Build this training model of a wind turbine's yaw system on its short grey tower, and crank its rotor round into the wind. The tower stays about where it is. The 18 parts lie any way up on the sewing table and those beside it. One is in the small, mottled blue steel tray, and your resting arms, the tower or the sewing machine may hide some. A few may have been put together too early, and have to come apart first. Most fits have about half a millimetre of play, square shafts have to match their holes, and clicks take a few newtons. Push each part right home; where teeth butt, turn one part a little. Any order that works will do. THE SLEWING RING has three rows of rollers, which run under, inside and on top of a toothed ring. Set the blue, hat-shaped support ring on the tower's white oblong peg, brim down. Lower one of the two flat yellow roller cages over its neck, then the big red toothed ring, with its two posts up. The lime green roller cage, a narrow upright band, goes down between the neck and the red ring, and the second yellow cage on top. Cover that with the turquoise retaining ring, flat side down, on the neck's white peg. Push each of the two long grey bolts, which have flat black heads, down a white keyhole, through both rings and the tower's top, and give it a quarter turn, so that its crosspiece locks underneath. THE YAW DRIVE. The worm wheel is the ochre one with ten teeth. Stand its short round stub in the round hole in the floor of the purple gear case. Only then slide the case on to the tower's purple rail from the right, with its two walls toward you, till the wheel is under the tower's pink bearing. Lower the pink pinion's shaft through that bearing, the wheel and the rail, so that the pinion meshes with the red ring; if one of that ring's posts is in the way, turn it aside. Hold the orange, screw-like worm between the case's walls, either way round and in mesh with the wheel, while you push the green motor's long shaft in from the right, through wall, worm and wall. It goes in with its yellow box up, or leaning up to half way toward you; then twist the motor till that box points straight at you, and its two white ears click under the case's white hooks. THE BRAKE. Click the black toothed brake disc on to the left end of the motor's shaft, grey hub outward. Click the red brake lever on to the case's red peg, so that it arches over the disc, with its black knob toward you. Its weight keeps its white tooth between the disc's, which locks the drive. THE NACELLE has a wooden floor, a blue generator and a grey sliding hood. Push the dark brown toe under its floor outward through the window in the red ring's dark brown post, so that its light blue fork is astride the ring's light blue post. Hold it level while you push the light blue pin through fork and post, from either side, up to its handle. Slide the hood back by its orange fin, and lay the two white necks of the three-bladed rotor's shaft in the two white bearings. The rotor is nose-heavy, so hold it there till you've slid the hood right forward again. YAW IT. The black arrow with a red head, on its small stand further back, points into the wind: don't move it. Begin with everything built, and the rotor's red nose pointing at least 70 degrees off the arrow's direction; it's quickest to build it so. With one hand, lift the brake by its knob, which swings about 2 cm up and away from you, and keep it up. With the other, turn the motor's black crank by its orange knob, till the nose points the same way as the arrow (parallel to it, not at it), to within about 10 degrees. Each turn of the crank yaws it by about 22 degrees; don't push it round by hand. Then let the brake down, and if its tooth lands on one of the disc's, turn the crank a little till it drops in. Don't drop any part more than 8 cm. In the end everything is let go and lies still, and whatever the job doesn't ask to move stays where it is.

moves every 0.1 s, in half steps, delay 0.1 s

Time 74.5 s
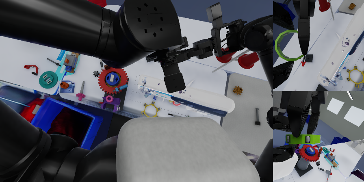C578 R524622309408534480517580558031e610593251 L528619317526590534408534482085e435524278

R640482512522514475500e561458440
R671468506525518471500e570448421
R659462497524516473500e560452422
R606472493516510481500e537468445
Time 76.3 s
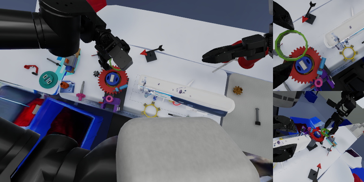C578 R560616309417555499540562568032e624583235 L475648315516599498428510432085e401542275

L455556431471486493490e456548481
L484522469487496497490e481522491
L494506493
hold
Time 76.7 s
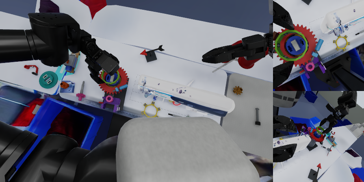C578 R560616309417555499540562568032e624583235 L466658304520596482434500425085e392551272

hold
hold
L500520500
L500536500
L499532498
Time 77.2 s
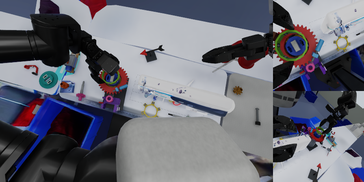C578 R560616309417555499540562568032e624583235 L466660304520596483434500425085e392552273

L499524498e491528505
L500522500e488532503
L503516497
L502510499
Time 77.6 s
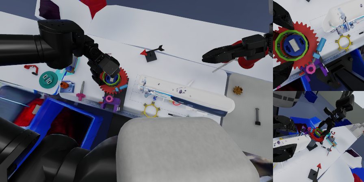C578 R560616309417555499540562568032e624583235 L466665303519596482434500425085e392556274

L502510501
L500510500
L500508500e494514500
L501508502e493516498
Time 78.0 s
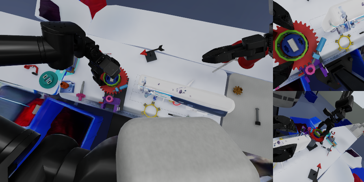C578 R560616309417555499540562568032e624583235 L466667304519597482434500425085e392557275

L502508499
L500506500
L501506502
L501506502
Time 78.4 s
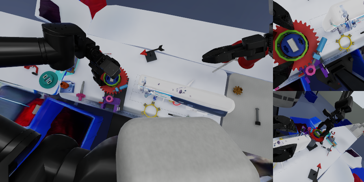C578 R560616309417555499540562568032e624583235 L466668304520596482434500425085e392559275

L500506500
L502506499
L502508499
L500504500
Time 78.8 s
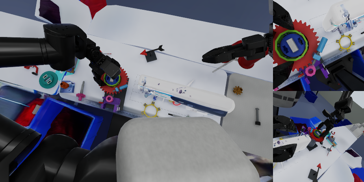C578 R560616309417555499540562568032e624583235 L466669304520596482434500425085e392560276

hold
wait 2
L501506502
L500512500
L500514500
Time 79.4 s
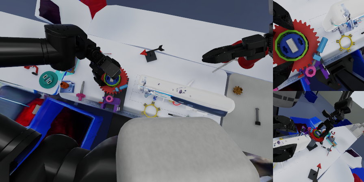C578 R560616309417555499540562568032e624583235 L466670304520596482434500425085e392560276

L500510500
L500508500
L500510500
L500508500
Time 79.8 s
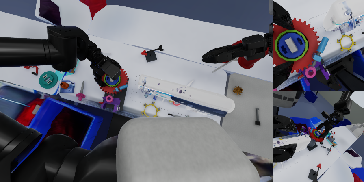C578 R560616309417555499540562568032e624583235 L466672304520596482434500425085e393560277

L500506500502500499490
L500504500
L500504500
hold
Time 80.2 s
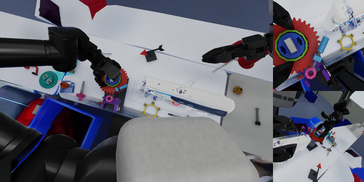C578 R560616309417555499540562568032e624583235 L466673304520597483434501425085e393561277

hold
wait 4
L500500500500500500514
L500500500500500500508
L500500500500500500506
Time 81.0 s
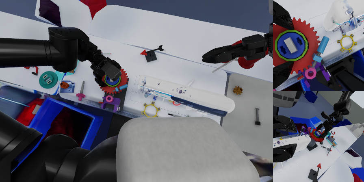C578 R560616309417555499540562568032e624583235 L466674304520597483434501425087e393561277

hold
hold
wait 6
R490496503e497502505
R462484506501502502500e491504515
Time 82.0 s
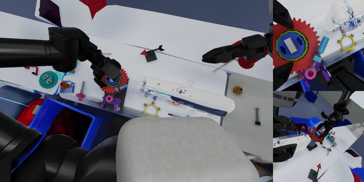C578 R560616309417555499540562568032e623583235 L466674304520597483434501425092e393561277

R431472504e484506527
R418466495499498502500e480508532
R426468487e480510532
R451476486e485508521
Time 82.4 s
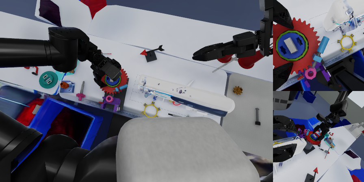C578 R548611309416555500541563566032e621584239 L466674304520597483434501425092e393561277

R478488494e492504510
R494496500
hold
hold
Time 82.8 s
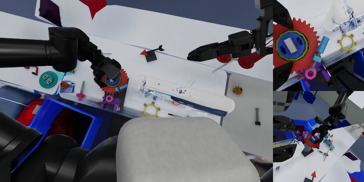C578 R544609308416554499540563567032e620585241 L466674304520597483434501425092e393561277

hold
R498502499e499500502
R497508497499498498500e500502500
R497516495501500496500e501506498
R493524489503500495500e504510491
R492530484503500495500e509514485
R493536481504502493500e510516483
